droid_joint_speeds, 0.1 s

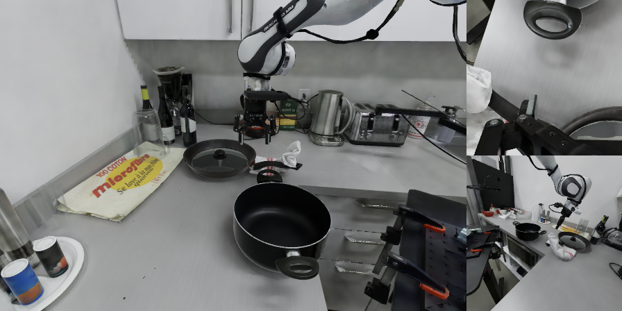R joints -18 44 7 -83 7 112 26, 648 -86 170, -20 27 -94, 66 75 7, 88. Camera 273 527 492, 54 -71 -45, -79 -61 1

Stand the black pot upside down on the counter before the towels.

[-0.03, -0.01, 0.01, -0.36, 0.15, 0.17, 0.08, 0.00]
